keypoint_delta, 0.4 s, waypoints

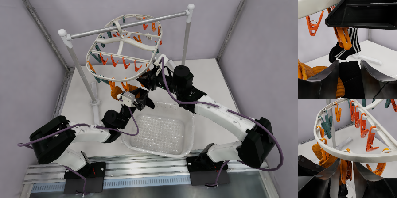R -47 530 481, -86 -3 52, 52 2 86, 19. L -48 608 462, 50 -35 79, 85 4 -52, 38. Camera 881, -2 83 56, 100 3 0

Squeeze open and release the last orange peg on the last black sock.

R505506501507511513487510481 L497495501465499521530503481
